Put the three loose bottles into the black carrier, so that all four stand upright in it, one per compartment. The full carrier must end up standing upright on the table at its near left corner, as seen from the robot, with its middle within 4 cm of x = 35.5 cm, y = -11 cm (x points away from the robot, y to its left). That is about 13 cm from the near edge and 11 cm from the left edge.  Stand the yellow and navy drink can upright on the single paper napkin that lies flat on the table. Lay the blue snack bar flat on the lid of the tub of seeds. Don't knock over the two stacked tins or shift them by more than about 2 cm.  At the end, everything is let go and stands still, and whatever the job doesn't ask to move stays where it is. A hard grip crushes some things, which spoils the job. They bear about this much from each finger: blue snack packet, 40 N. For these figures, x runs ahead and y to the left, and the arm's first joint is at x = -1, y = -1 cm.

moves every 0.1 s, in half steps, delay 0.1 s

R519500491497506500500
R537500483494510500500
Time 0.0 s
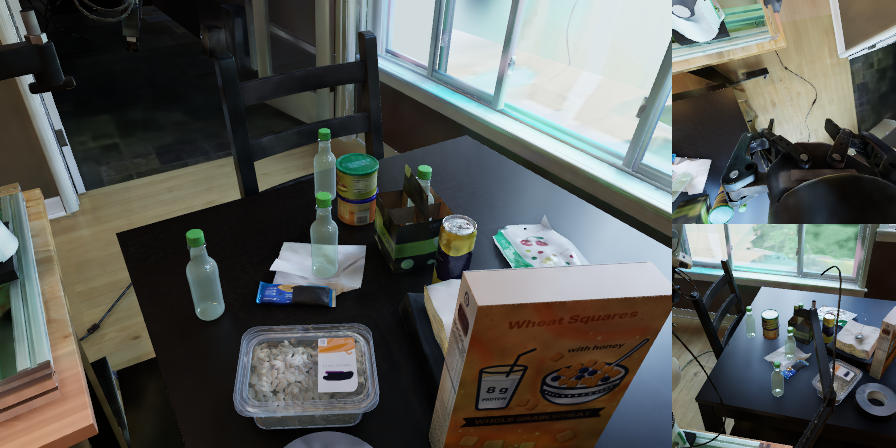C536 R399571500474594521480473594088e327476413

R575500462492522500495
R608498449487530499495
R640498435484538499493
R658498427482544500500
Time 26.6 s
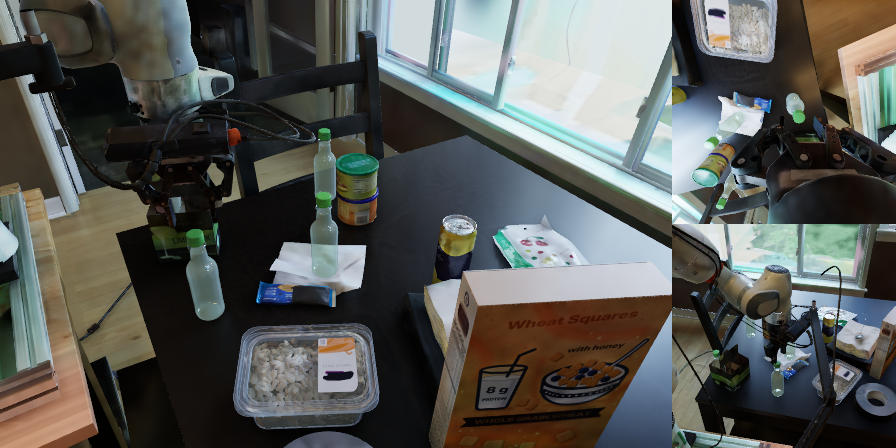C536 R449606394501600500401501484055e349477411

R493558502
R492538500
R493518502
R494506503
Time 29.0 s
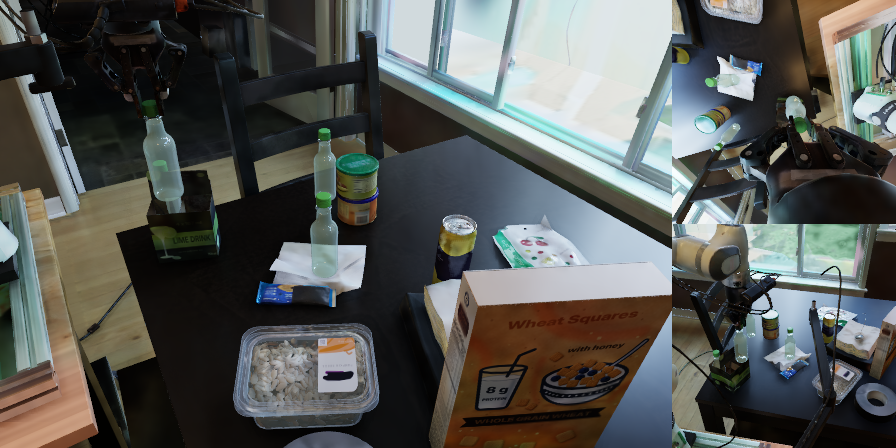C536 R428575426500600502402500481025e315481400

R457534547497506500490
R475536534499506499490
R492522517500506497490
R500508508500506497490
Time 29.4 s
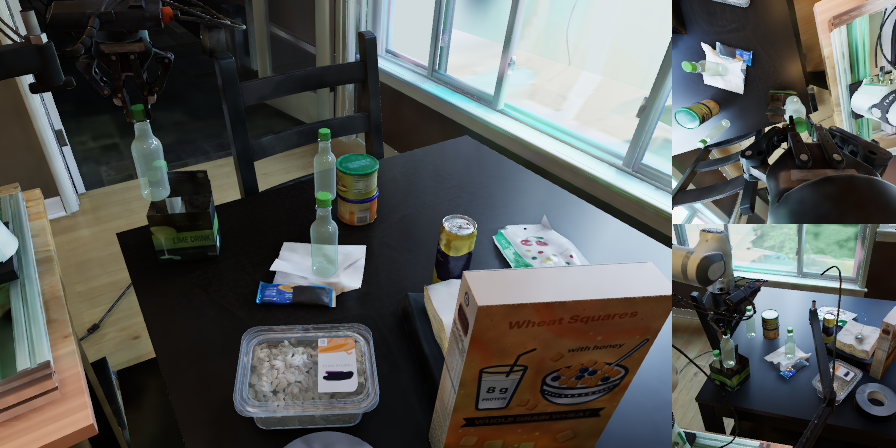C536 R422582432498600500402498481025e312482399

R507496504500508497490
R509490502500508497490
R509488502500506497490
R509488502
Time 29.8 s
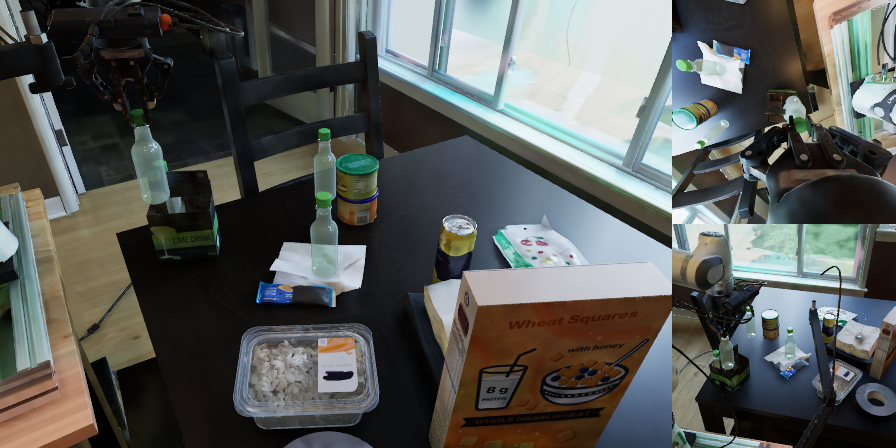C536 R422583433499600501402499482025e312482399

R507490501
R506490500
R504494498
R503496497
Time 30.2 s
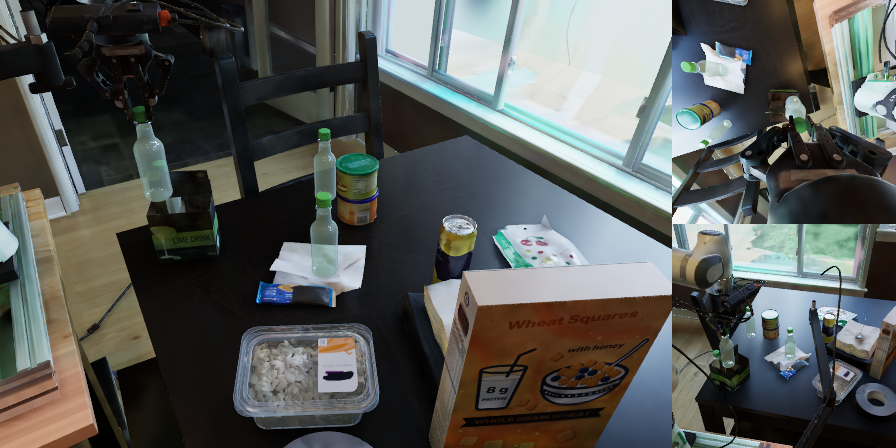C536 R422582433500600501401500483025e311482399

R501498496
R498500496
R498502496
R498502496
R497502497
R497502497
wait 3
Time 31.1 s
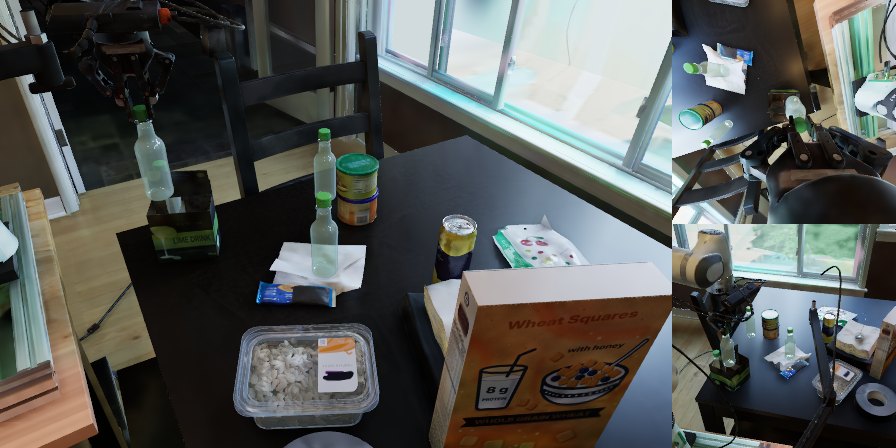C536 R423581433500600501401500484025e311482399

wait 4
R501508501
R502516504
R503526506
R503536506
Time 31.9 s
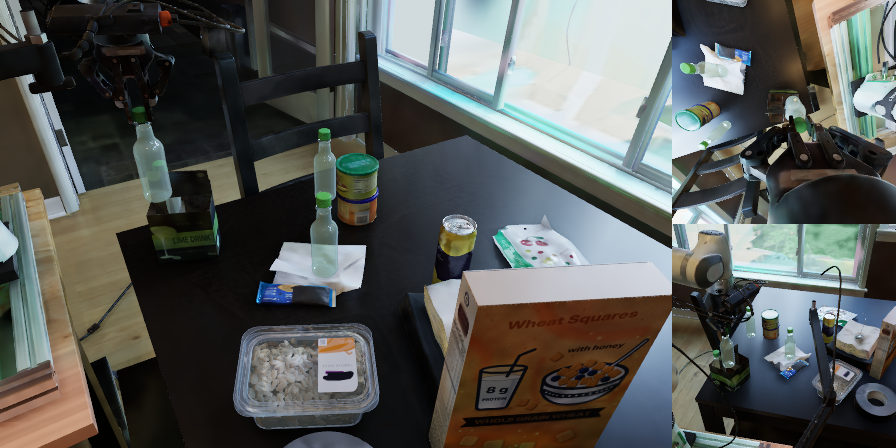C536 R422582433499600500401499484025e312482400

R505548507
R505558507
R502580504
R501600501
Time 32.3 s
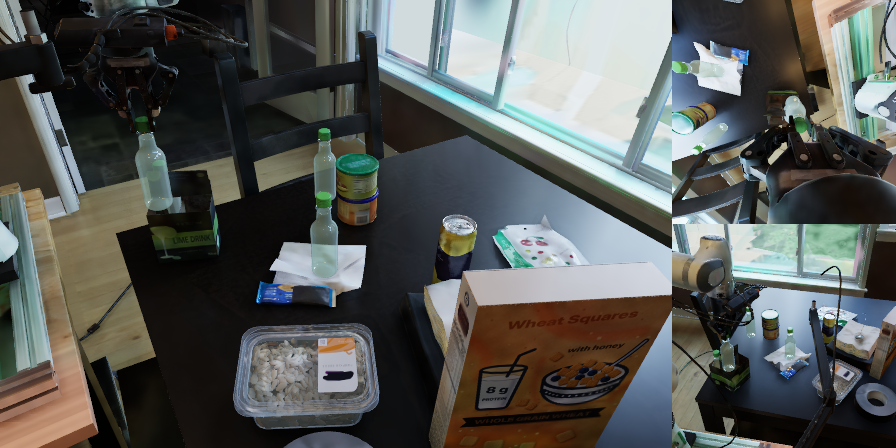C536 R422587433498600499401497483025e315481401

R500618497
R497628494
R500614494
R500596494
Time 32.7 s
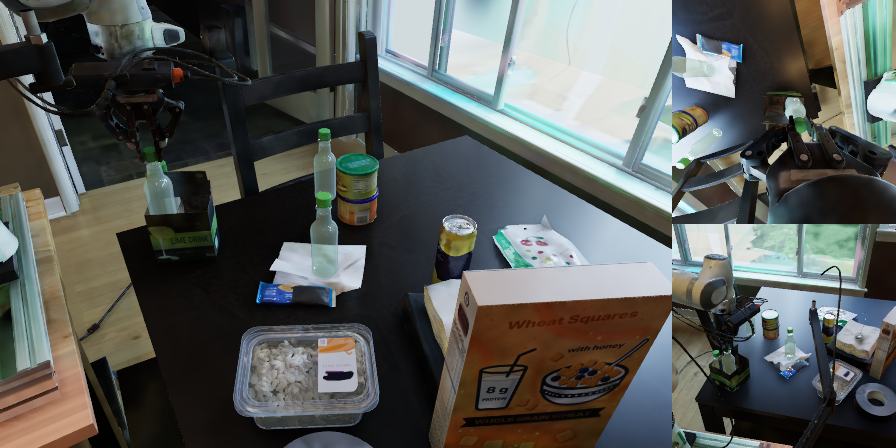C536 R422602433498600501401498484025e323478404

R503568497
R503550500500498494490
R501530501501498493490
R500518503503496494490
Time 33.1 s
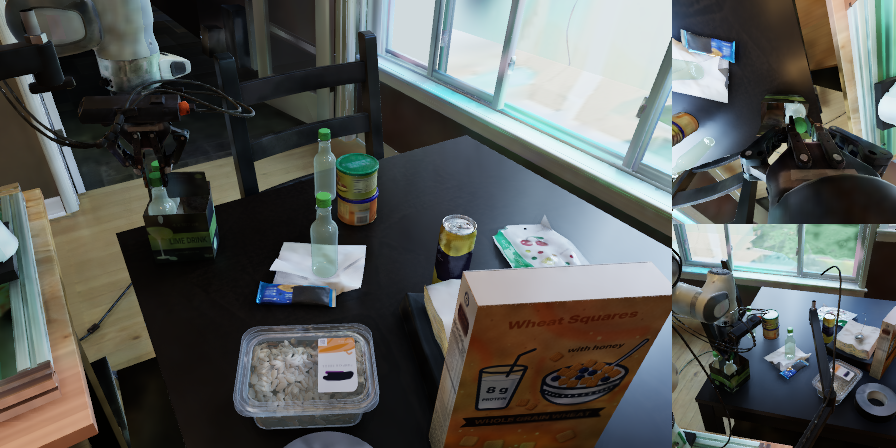C536 R422612432497600500401497485025e331477408

R499510504503496494490
R499506504503496494490
R499506504503498494490
R499506504503498494490
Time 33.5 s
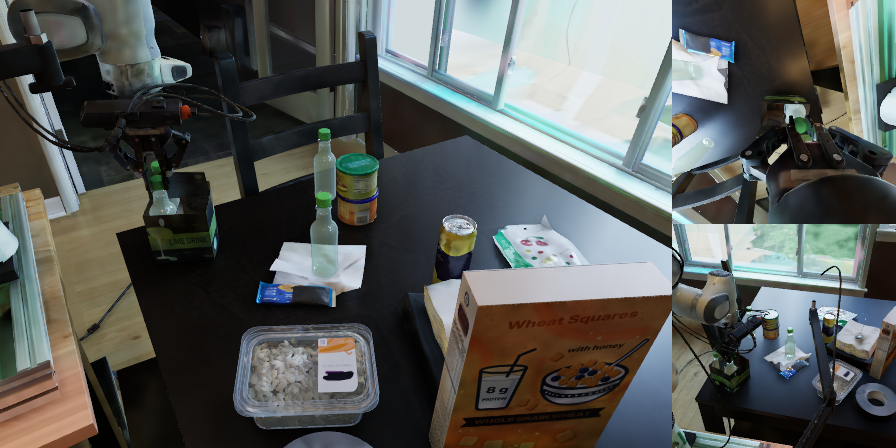C536 R423613432497600500401497485025e333476409

R496506504503498494490
R496502504
R496500504
R496500502
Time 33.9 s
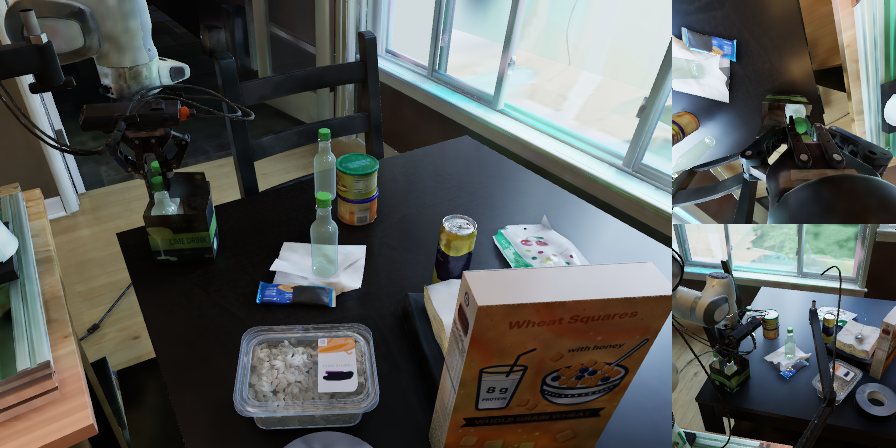C536 R423614432499600501401499484025e332476408

hold
hold
R499498501500500500514
R499498501499500501513
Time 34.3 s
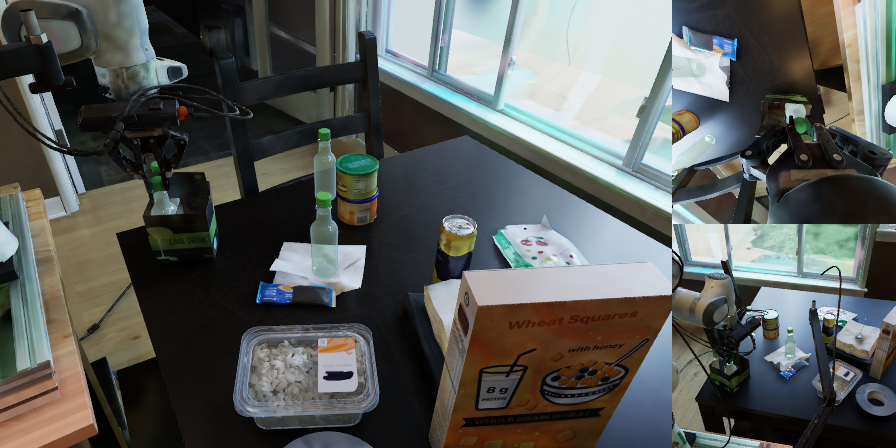C536 R422614433500600501401500483025e332477407

R500498500499500501513
R500498500499502501506
R500476497
R500454497
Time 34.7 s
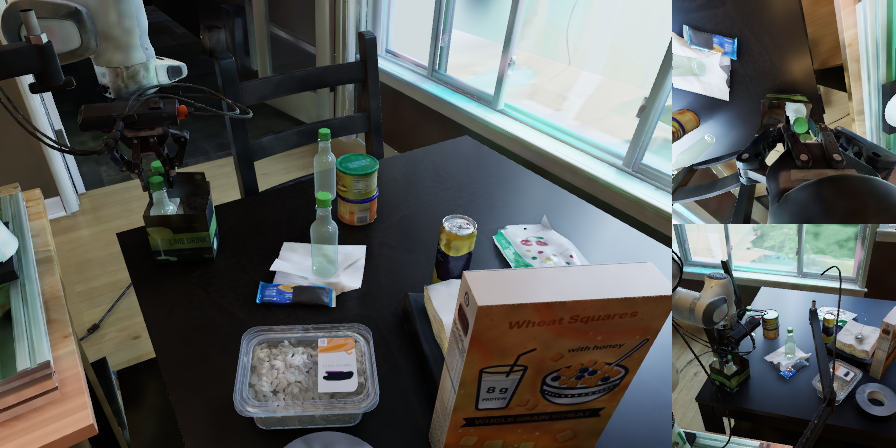C536 R422614433500600501401501483038e330477407

R519420493
R541394491
R594406483499500501505
R639434475497498503505
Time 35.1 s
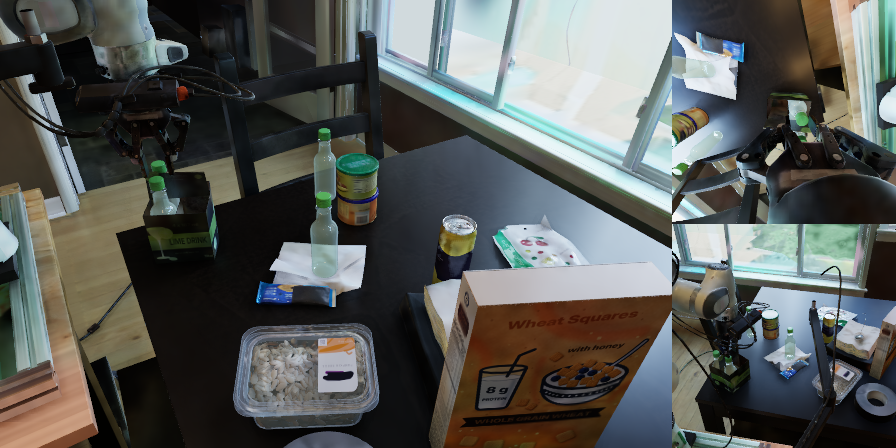C536 R426604432501600502401502484039e328477405

R670468470497496506506
R688498468496496510500
R701518469494496513506
R708526470494496513500
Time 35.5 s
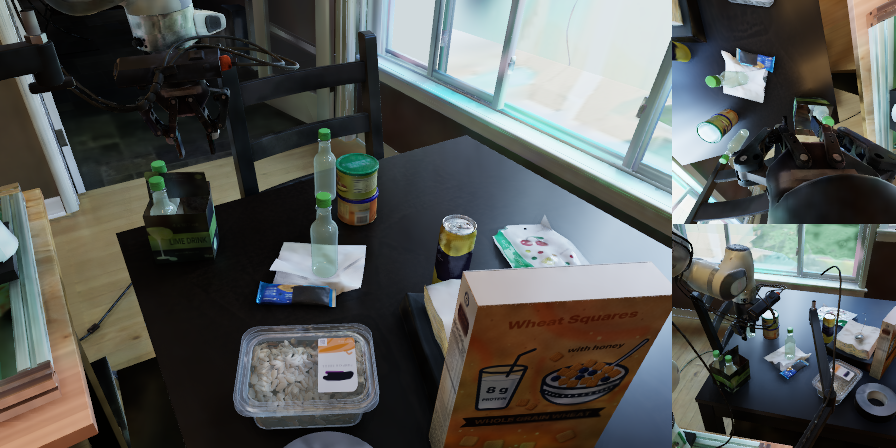C536 R447595428505600503401506485047e338477409

R711528472492494512506
R712526474492494512500
R699532477493494510505
R683538479496494510500
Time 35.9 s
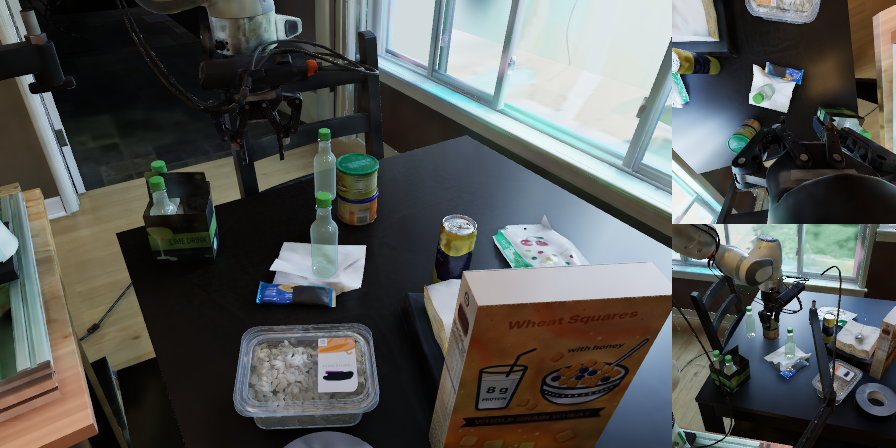C536 R475595423504600501401504484054e363480422

R630556488499494510500
R582572496502494510500
R543564506502494510500
R522546512503494508500
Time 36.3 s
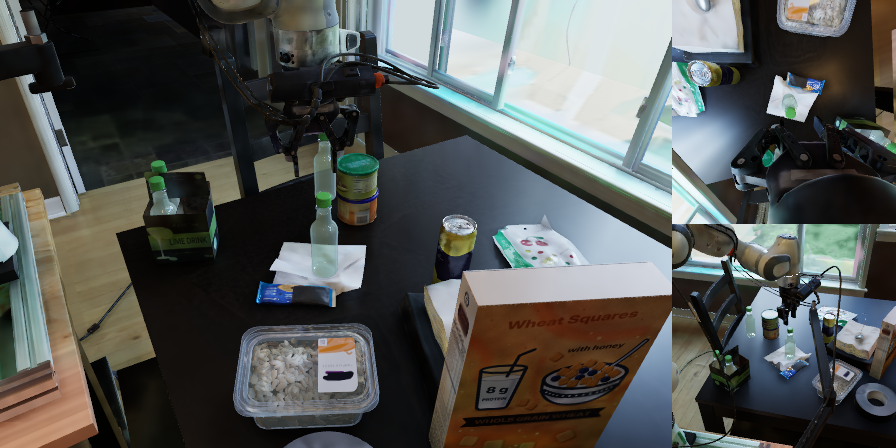C536 R493600419502600498401502484056e380488430

R513526515505496507500
R511516515506496505500
R506514514507496504500
R505516512507496507500
